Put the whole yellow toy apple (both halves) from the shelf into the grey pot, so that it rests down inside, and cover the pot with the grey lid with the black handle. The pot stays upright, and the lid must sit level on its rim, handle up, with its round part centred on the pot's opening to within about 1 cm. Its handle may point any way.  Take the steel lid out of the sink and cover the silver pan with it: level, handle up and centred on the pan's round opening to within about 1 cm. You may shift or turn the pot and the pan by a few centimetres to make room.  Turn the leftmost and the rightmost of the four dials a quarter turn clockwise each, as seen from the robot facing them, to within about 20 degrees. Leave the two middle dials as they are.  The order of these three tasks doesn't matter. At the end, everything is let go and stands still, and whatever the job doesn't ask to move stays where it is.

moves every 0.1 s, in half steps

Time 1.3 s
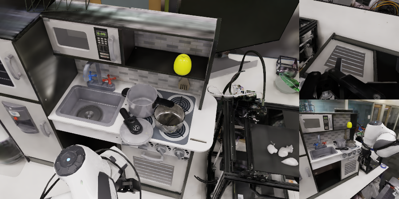C546 R476698337520596521402520505087e479601210

R502490528503494503494
R503480556507488507494
R505486545506492505500
R505488542504494504492
R499478552507490504492
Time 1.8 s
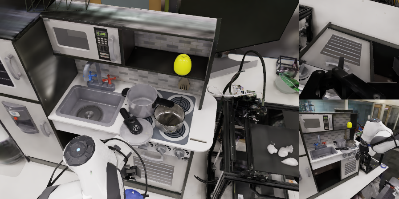C546 R476694348515595527401516499076e480599215

R504474571507486507494
R505490545503492505500
R501486541506492505492
R497476551509488505492
R504474571509488508492
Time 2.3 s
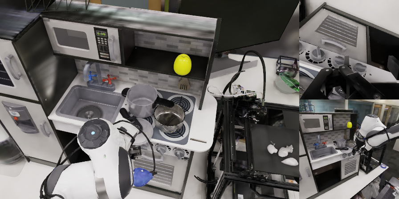C546 R477688362507593535401512490065e482597224

R504490547503492505500
R498486544504492504492
R497476551507488507492
R504474571509486508491
R504490547503492505500
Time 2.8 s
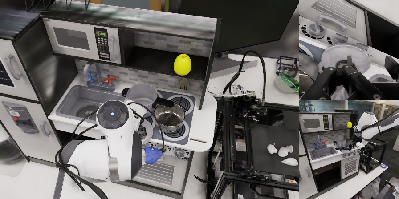C546 R479684375500592540402508481057e485595234

R497486543506492505491
R496476550507488507491
R507474570509488508492
R504490547504492504500
R497486543506492505492
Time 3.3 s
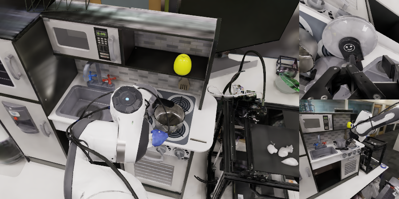C546 R479679389492589545404505473048e487596245

R497476551507488507492
R506472572509486508493
R503488548503492505500
R498486538504492504492
R498480538506490505492
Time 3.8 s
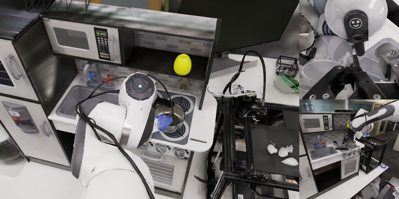C546 R479674401484586549407502465035e487597253

R503482548506492505494
R504492541504492504500
R497490527503494503500
R498488520503496503500
R501492517503496503500
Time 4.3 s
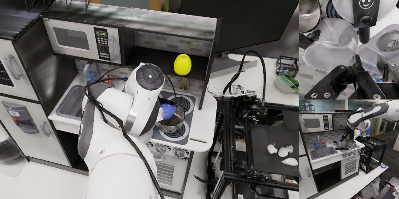C546 R480671410478583551409501460032e488598260

R501494517
R502496515
R499494516501498501500
R499494516501496501500
R501494514
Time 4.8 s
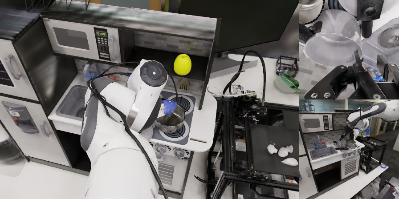C546 R480670413477582552409501458032e488599262

R500496508
R499498504
hold
hold
R494518513
R489534528
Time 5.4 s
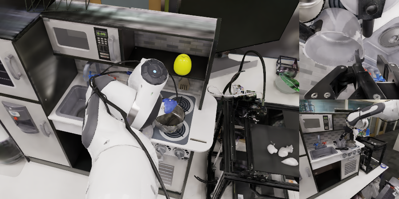C546 R480672415476582551410500457032e488600265

R487542536
R488536532501502501500
R490524520
R493522517
R494516513501500501468
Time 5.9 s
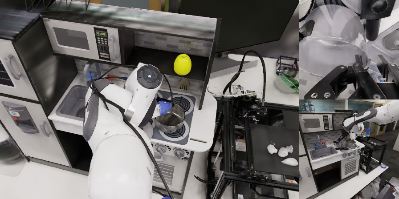C546 R477680421476582552409500458032e487603272

R496510510501500501468
R499502504500500500471
R499500504500500500481
R500502503500500500492
hold
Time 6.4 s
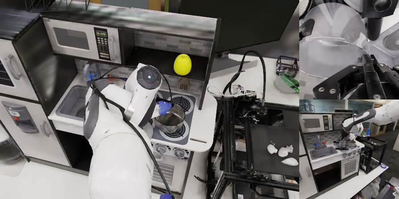C546 R477681422476582552409500458005e487603274

R501500499500494500500
R504500496500488500500
R507498495500486500496
R507498495500486500496
R501498496501486501496
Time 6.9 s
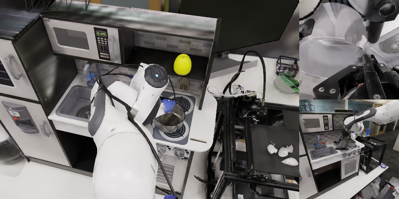C546 R478681421471582549414500449005e488603274

R503496497501486501496
R505496497500486500496
R503498497500486500496
R503498497501486501496
R504498498501486501496
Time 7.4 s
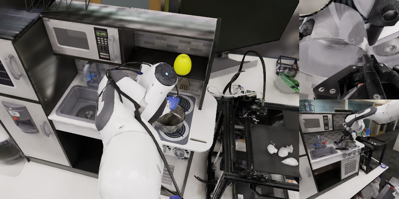C546 R479681420465582545422501438005e490604274

R505498497499486501496
R504498498499486501496
R503498497501486501496
R504498496501486501496
R504498496500486500496
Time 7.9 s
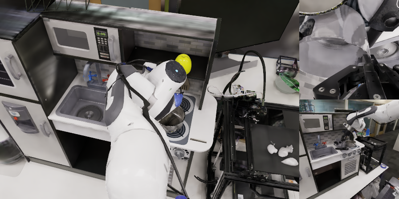C546 R480681418459582541429500429005e491604275

R505500497500486500496
R504500498500488500496
R504500496500488500496
R504500496500486500496
R504500498500488500496
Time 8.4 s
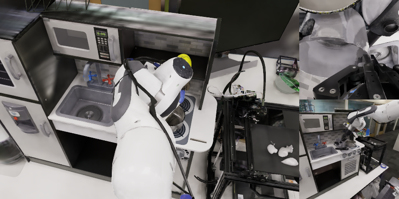C546 R481681417455582535440500420005e493605277

R503500500500492503496
R501500499501494501496
R501502499500496500524
R500502500500500500524
R501502501500500500522
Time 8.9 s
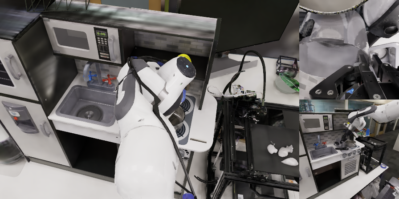C546 R482682416453582533442500418021e493606278

R501498501500500500512
R514476491
R526454483
R533444475
R526454477
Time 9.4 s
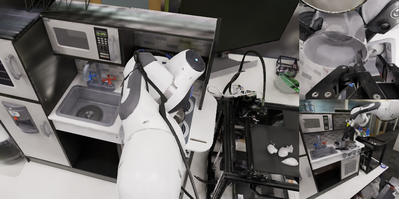C546 R487673413453582534442500418029e494604274

R509482490
hold
hold
hold
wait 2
R510486501501510501500
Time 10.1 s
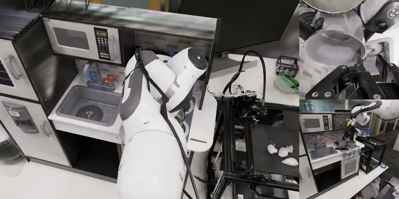C546 R488671412453582533442500418029e494604273

R520472502504520501500
R525454499506528500510
R527448497506532502510
R530448500506532502513
R533452500506532502505
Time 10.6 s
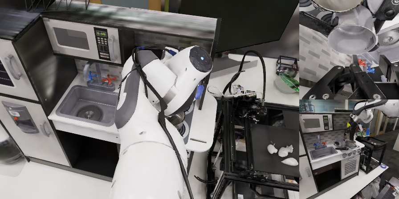C546 R495660414462579548423502436039e493600265

R533450500506534500510
R530450500506534500506
R531450498506534502511
R534452501506534502506
R535450499506534500511
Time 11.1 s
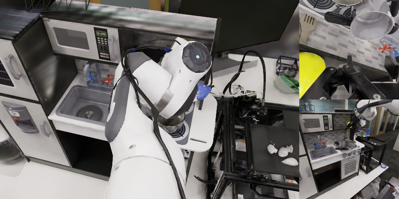C546 R505644415481575563406504467056e491598257

R530450500506534500506
R531452498504534501512
R533456500504534501506
R534460501504534501511
R534464501507534501505
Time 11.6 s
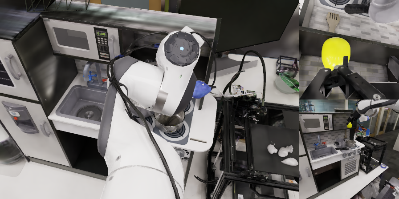C546 R514632415501571570400503499070e490597254

R534468501507534501512
R534472498506534500507
R533476500504534501511
R533478500504534501505
R524488500503524500507
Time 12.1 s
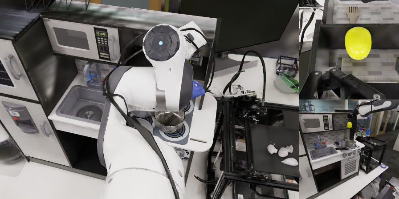C546 R523625415522567571404501529085e490597253

R516494503503516500500
R511496502501510501500
R507498501
hold
hold
